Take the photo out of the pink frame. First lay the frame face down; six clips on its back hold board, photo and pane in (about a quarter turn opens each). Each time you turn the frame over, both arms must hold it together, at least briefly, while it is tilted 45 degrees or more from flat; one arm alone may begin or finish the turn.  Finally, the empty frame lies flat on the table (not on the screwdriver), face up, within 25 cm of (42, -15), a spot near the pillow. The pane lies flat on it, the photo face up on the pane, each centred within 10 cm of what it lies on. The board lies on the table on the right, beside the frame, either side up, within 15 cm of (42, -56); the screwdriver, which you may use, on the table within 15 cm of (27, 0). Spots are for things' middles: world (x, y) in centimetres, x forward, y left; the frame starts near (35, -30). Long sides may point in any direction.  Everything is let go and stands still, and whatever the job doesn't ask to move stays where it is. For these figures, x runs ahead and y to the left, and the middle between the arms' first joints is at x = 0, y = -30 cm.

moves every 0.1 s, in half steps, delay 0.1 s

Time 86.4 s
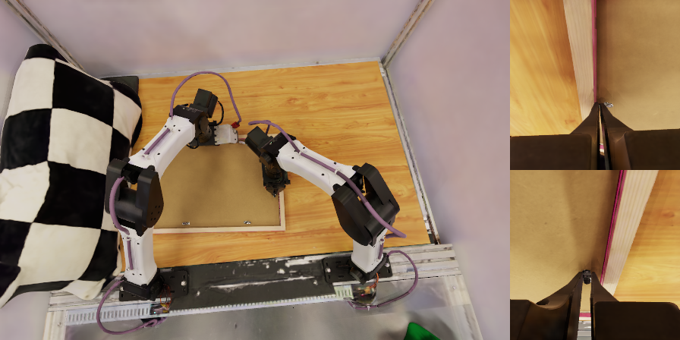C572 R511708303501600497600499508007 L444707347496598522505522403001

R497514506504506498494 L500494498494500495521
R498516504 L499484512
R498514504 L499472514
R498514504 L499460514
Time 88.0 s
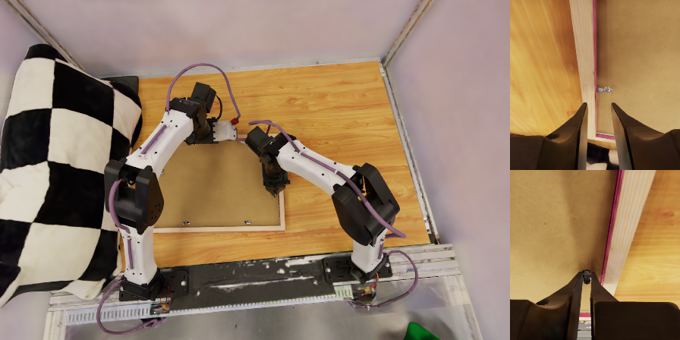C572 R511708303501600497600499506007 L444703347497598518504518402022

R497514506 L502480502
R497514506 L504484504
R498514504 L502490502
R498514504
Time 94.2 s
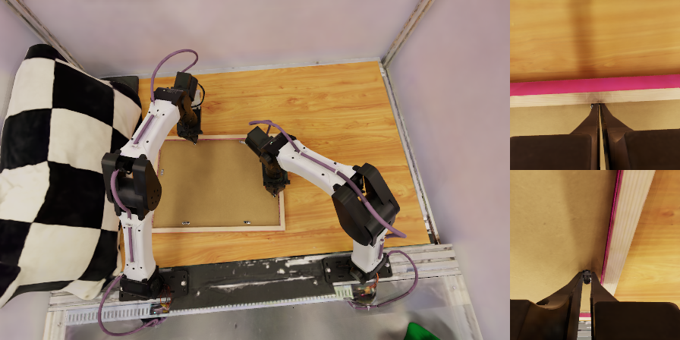C572 R511708303501600497600499506007 L443707348500598518600500501000

R498514504 L504518504
R498514504 L510518501500516504500
R498514504 L516518500499526506500
R498514504 L518518498499532506500
R498514504 L512518499500574516500
R498514504 L512518499499614526500
R498514504 L510518499500650534500
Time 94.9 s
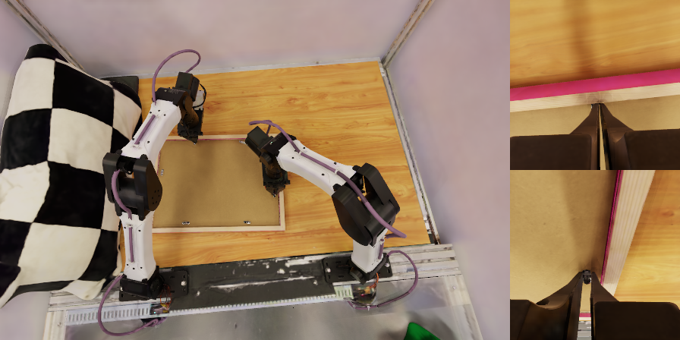C572 R511708303501600497600499506007 L444707348500598518598503479000

R498514504 L508518501500668538500
R498514504 L506518499501638530500
R498514504 L502518498500604522500
R498514504 L504516496500574516500
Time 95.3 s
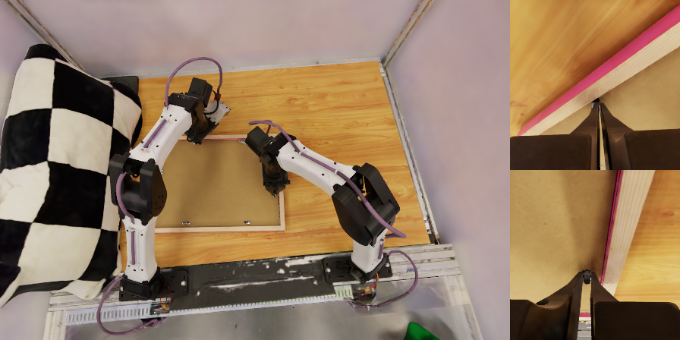C572 R511708303501600497600499506007 L445707347498598518564515424000

R498514504 L507516495501552510500
R498514504 L504516498500582516500
R498514504 L504516498499616524500
R498514504 L504516500498604522500
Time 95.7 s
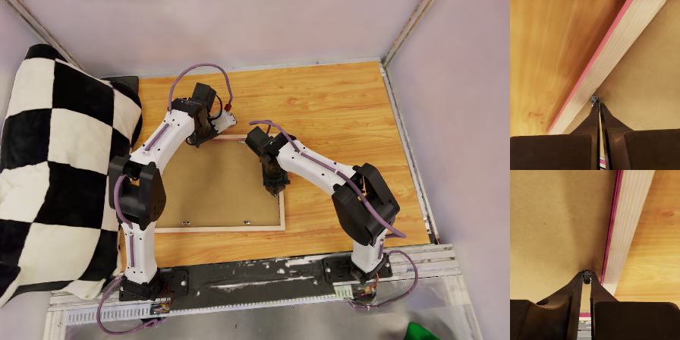C572 R511708303501600497600499506007 L445708346498598519536519409000

R498514504 L504514504498574516500
R498514504 L503514508499542508500
R498514504 L503514510502526504500
R498514504 L503514510502518502500
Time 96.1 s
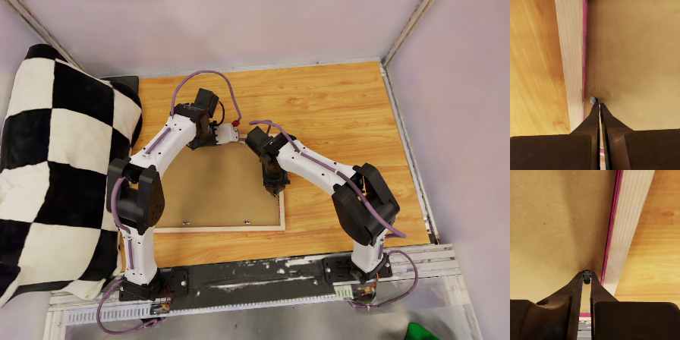C572 R511708303501600497600499505007 L445708345497598518511518402000

R498514504 L503514512502514502500
R498514504 L503512512504512500500
R498514504 L503514512504512500500
R498514504 L501506506504512500522
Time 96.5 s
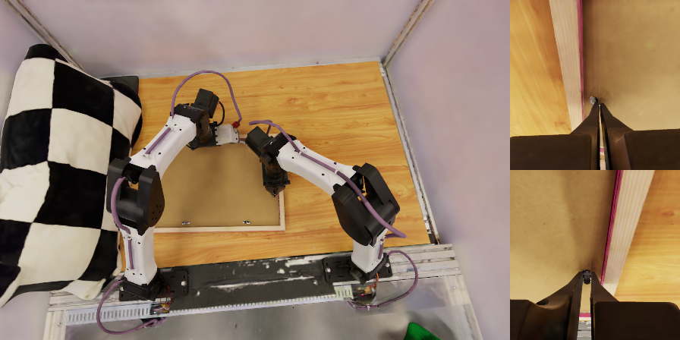C572 R511708303501600497600499505007 L445708345497598518509518402000

R498514504 L500500500502512500522
R498514504 L500494500502512500520
R498514504 L501488494500510500500
R498514504 L501476494500508500500
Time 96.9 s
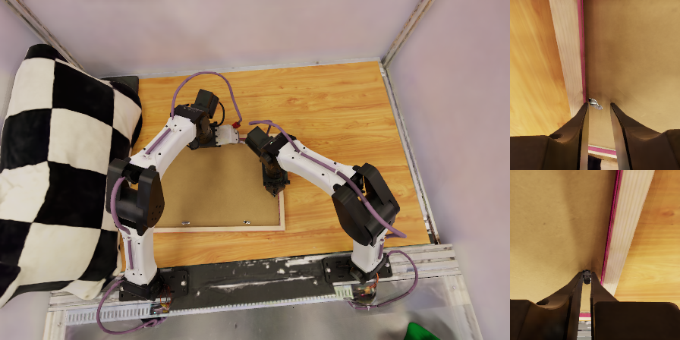C572 R511708303501600497600499505007 L445708345497598519507519402020

R498514504 L501464494500508500500
R498514504 L501452494500508500500
R498514504 L501442494500508500500
R498514504 L501442494500506500500
R498514504 L500442496502506500500
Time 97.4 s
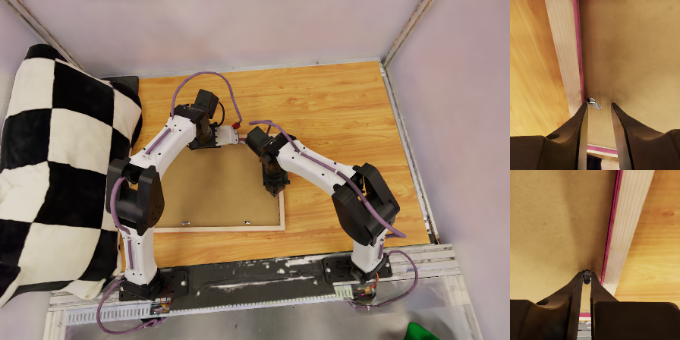C572 R511708303501600497600499505007 L445707345497598518507518402022

R498514504 L502446498502506498500
R498514504 L500450496502506500500
R498514504 L502450498502506498500
R498514504 L502450498502506498500
